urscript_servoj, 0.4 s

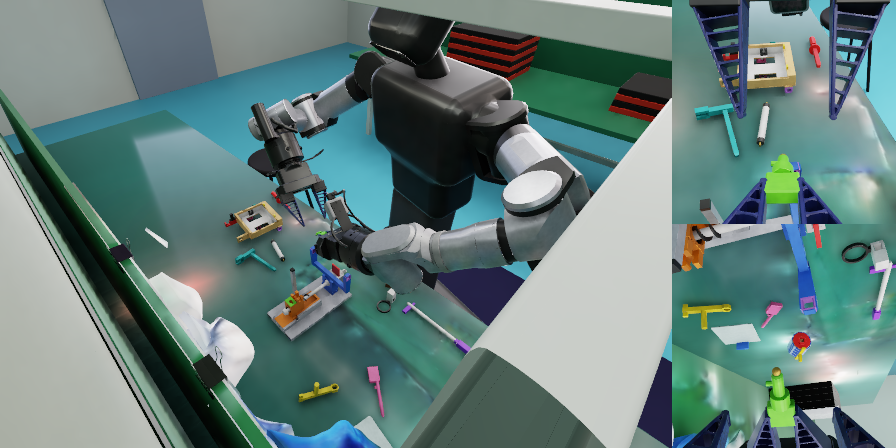R joints -36 -47 18 -115 -91 78 53, 324 -33 263, 0 70 -72, -100 4 4, 60. L joints -81 77 -99 -111 3 -29 26, 326 27 257, 2 -91 -41, -100 -3 2, 19. Camera 644 618 871, -39 -65 -65, -86 51 0
servoj([-0.6271, -0.8276, 0.3175, -2.0154, -1.5825, 1.3549, 0.9168]) # right
rq_move(108) # right
servoj([-1.4165, 1.3355, -1.7273, -1.9307, 0.0486, -0.5023, 0.4534]) # left
rq_move(208) # left

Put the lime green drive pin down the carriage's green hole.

servoj([-0.5597, -0.8318, 0.2804, -1.9606, -1.6246, 1.3280, 1.0760]) # right
rq_move(81) # right
servoj([-1.5189, 1.3672, -1.8264, -2.0910, 0.0978, -0.1920, 0.2716]) # left
rq_move(255) # left
